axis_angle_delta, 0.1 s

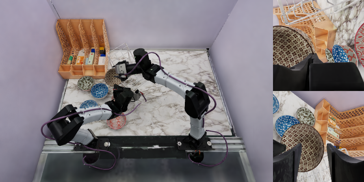R 353 159 262, 3 97 -25, 75 15 65, 51. L 322 159 156, 94 5 -33, -33 0 -94, 3. Camera -168 42 961, 49 -1 -87, -1 -100 0

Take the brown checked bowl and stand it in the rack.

right position: 1.7 0.8 -0.3; rotation: 0.79 -0.23 0.56 1.7; gripper: 5.0
left position: -0.1 -0.1 -0.2; rotation: -0.02 0.79 -0.61 0.6; gripper: 0.0
